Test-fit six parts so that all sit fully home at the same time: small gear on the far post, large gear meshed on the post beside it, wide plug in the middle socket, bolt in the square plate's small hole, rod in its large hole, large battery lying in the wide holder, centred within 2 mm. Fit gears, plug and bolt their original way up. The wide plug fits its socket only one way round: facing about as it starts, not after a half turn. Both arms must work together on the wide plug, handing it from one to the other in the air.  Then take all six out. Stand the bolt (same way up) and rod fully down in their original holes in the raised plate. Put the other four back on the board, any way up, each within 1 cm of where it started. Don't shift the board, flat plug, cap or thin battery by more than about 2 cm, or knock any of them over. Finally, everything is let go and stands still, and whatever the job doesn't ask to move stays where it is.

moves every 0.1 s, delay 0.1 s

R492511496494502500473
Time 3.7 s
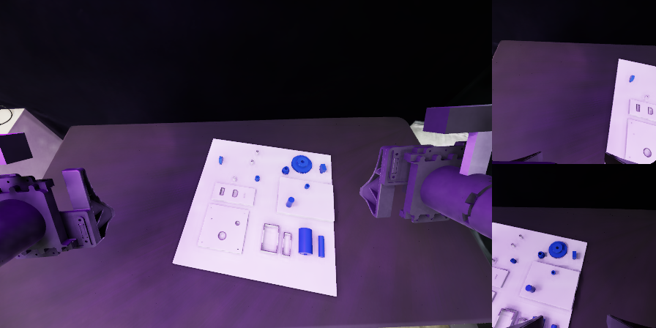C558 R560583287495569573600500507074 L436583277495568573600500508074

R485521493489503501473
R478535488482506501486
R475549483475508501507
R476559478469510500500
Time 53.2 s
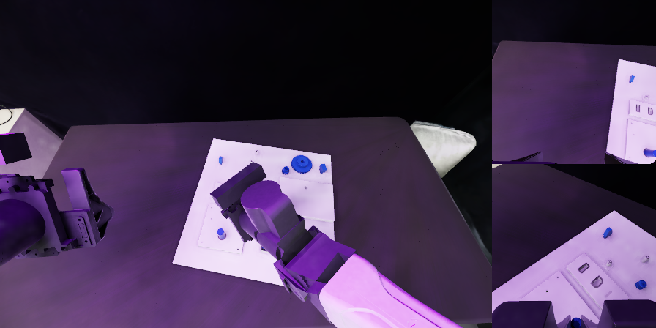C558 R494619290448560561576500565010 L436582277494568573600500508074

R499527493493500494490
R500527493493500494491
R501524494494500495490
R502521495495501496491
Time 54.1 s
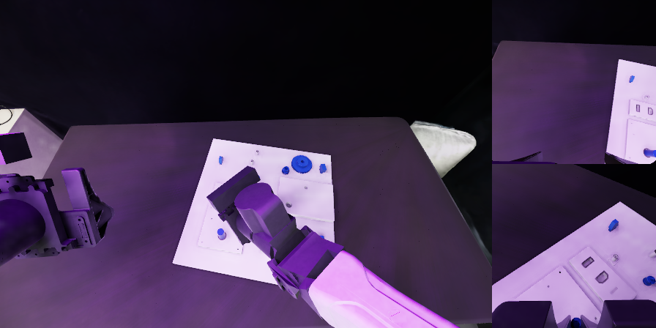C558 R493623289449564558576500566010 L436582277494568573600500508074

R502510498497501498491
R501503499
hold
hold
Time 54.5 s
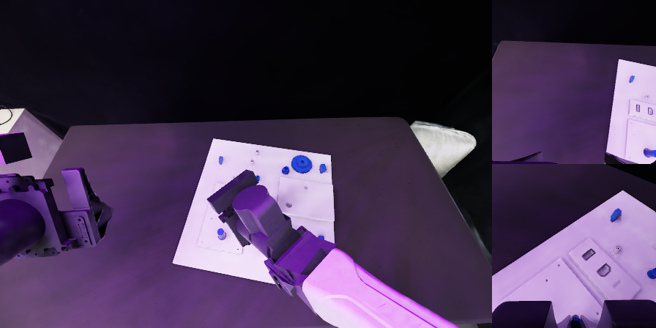C558 R494627288451567557576500565010 L436582277494568573600500508074

hold
R499502501
R499505501
R500508501
R500509502
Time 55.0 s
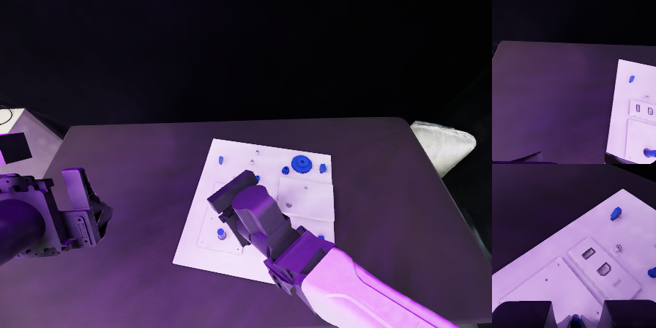C558 R494628288452567556576500565010 L436582277494568573600500508074

R499506502
R499503502
R499503502
R499503502
R499503503
R498503503
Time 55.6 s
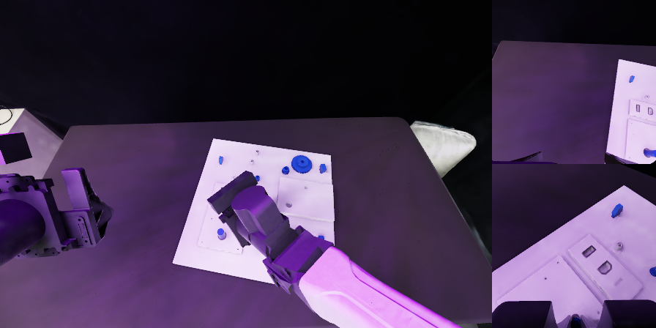C558 R494629288452568556576501565010 L436582277494568573600500508074

R498503503
R499503503
R499503502
R499503502
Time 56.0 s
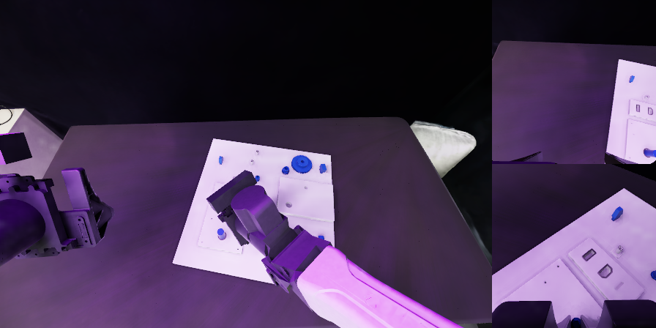C558 R493629289451567557576501565010 L436582277494568573600500508074

R500503502
R500502501
hold
hold
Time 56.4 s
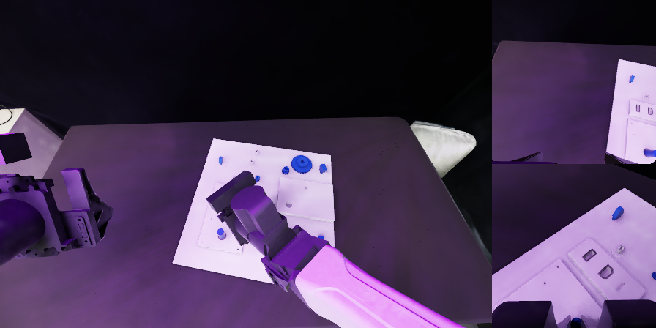C558 R493629289451567557576501565010 L436582277494568573600500508074

R502500499503500502491
R504500497506500504491
R505501495508500507490
R507500494510500508490
R507500494510500508490
R507500494509500508490
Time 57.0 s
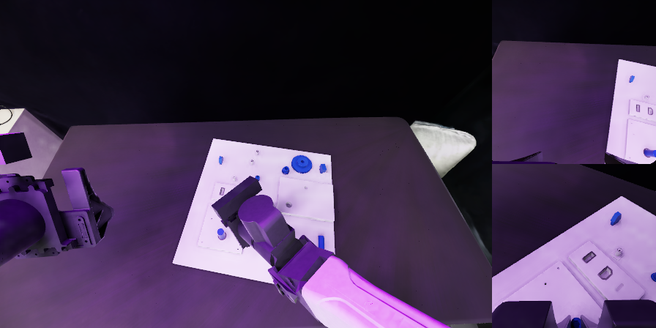C558 R493630289447559561576501565010 L436582277494568573600500508074

R506501494506500505490
R505501495504500503491
R505502495
R505502495
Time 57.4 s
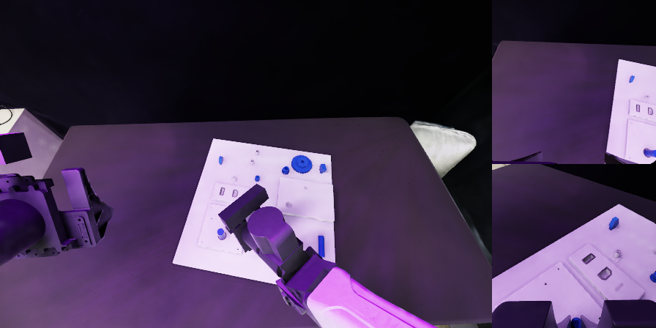C558 R493630288444552565576501565010 L436582277494568573600500508074

R505504496
R505505496
R504505497
R504504497
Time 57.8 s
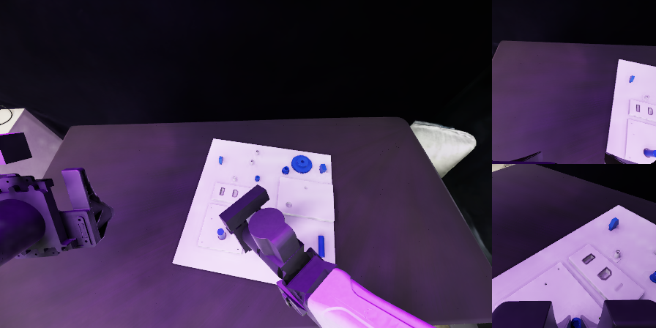C558 R493630288444551565576501565010 L436582277494568573600500508074

R504504497
R504503497
R504503497
R504503497
